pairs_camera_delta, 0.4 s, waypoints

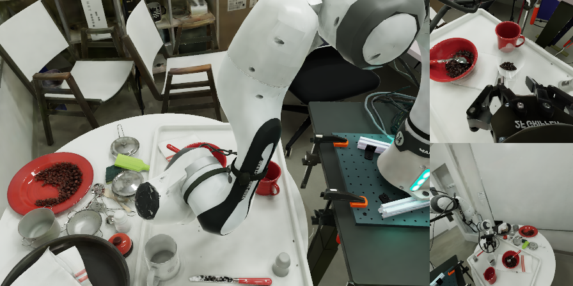R 32 175 920, 47 20 86, 71 50 -50, 53. Camera 875, 0 -70 -71

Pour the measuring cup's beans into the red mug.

position x=+1 y=+3 z=+14 rotation rx=-0.3 ry=-1.6 rz=-0.1 grip=+1
